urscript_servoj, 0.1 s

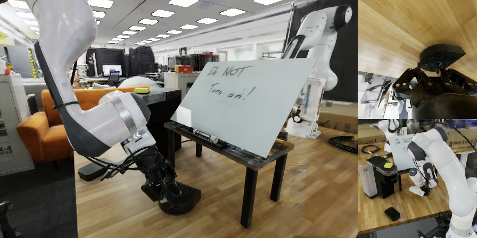R joints 19 41 -36 -127 -72 172 136, 520 -189 39, 17 -52 -84, 95 30 1, 50. Camera 195 -475 405, 75 60 -28, 63 -78 0
servoj([0.3379, 0.7199, -0.6232, -2.2176, -1.2542, 2.9978, 2.3710])
rq_move(111)

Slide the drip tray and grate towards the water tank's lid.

servoj([0.3756, 0.6155, -0.5256, -2.3022, -1.0743, 2.8231, 2.3597])
rq_move(142)
